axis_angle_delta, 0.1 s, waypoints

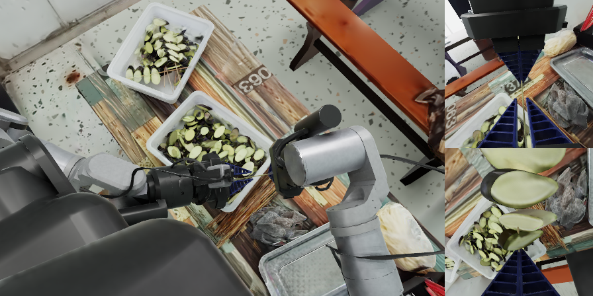R 364 77 209, 4 21 -98, -50 -84 -20, 3. L 316 106 216, 84 -40 -37, -49 -85 -21, 16. Camera 148 -2 930, 22 26 -94, 77 -63 0

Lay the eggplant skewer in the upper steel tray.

right position: 0.0 0.1 0.1; rotation: -0.25 -0.75 0.61 0.2; gripper: 0.0
left position: -1.2 3.4 0.6; rotation: -0.25 0.14 0.96 7.7; gripper: 1.6
